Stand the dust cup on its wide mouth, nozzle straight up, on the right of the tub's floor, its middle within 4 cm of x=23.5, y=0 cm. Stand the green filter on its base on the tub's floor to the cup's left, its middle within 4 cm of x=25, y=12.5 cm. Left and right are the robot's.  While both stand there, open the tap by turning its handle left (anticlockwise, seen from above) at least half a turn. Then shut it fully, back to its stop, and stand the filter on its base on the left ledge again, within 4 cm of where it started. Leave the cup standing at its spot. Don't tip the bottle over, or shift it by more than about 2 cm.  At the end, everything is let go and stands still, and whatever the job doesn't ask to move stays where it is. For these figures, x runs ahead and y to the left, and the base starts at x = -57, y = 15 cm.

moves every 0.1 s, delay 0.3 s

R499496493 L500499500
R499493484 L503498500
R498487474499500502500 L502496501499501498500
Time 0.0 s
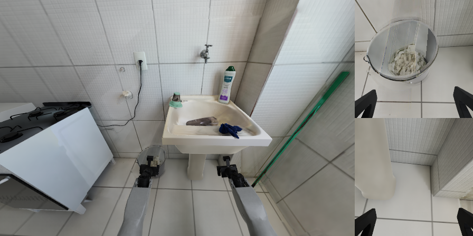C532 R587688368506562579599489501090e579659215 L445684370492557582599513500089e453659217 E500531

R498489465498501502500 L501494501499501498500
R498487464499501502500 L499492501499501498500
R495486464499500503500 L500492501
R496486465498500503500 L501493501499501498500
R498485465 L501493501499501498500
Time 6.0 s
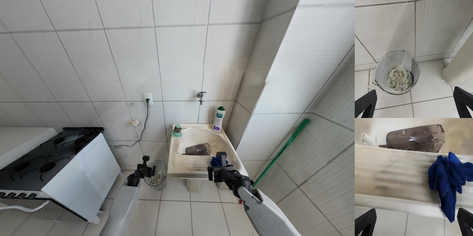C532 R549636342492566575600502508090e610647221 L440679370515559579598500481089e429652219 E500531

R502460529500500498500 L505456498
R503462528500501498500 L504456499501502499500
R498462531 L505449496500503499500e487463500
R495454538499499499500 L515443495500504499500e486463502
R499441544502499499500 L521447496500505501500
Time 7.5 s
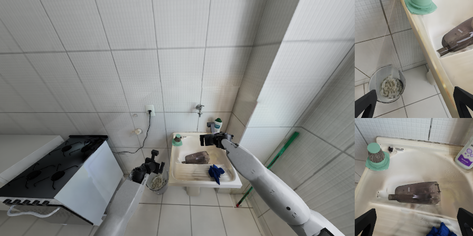C532 R551620379489564576599502513090e618635262 L469664364529560575593501464089e427652220 E500531

R499473525 L531482497499506500500
R504476520 L520484499500503500500
R503475520501500499500 L519486499500503499500
R501475522 L525486497499504499500e495496513
R501473526500500499500e507468527 L531484496499505500500e494494516
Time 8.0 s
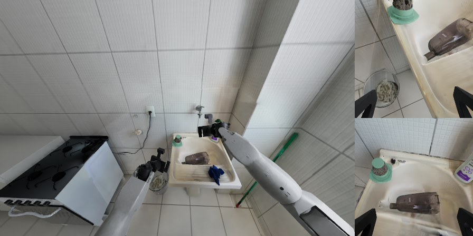C531 R541609387488563577599501514090e610626272 L471659362534560572590501457089e417651223 E500531

R501476519e510470521 L523485498500505500500
R504474519 L510487502500503500500
R506477520502500499500 L508492500
R503482518e508473515 L510494499
R500487513e512471514 L511495497499502500500e490493509
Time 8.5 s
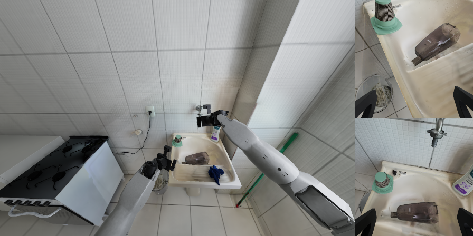C531 R541598396487562578599501515090e612615282 L480654361539560570587500451089e415650228 E500531

R503487511 L512495497e486491510
R509483512 L506494498
R506489509e512477507 L499494503
R502494507e515473507 L503496500
R506492507 L503498499e486491506
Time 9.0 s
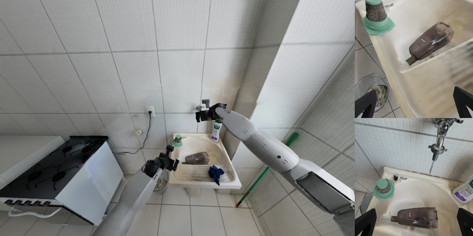C531 R540592402486562578599501517090e615604288 L484653360540562568586500450089e412647231 E500531

R508486509 L503498499e482489508
R505490508e511477505 L501497499
R503495506e514473505 L499496501
R506492505 L505498498
R508491505 L505500497e490493504
